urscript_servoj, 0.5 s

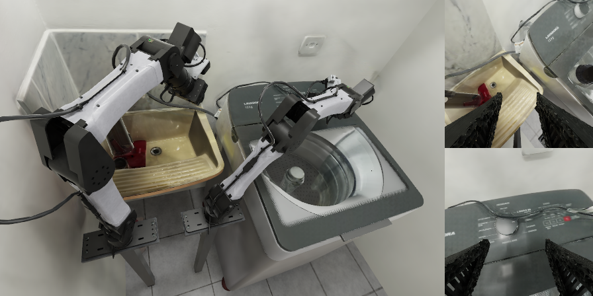R joints -73 125 121 -48 -51 -41, 282 -615 423, 85 -15 -50, -20 -98 -5, 89. L joints -43 88 98 -61 1 -1, 287 -124 481, 45 -44 -78, -68 -73 1, 56. Camera -255 15 904, 58 -30 -76, -29 -94 15
servoj([-1.2823, 2.1751, 2.1124, -0.8419, -0.8902, -0.7230]) # right
rq_move(13) # right
servoj([-0.7579, 1.5393, 1.7139, -1.0700, 0.0121, -0.0144]) # left
rq_move(104) # left

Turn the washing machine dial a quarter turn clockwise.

servoj([-1.1918, 2.2381, 2.1517, -0.8006, -0.8763, -0.6955]) # right
rq_move(12) # right
servoj([-0.5871, 1.4490, 1.6015, -1.1203, 0.0501, 0.0064]) # left
rq_move(102) # left
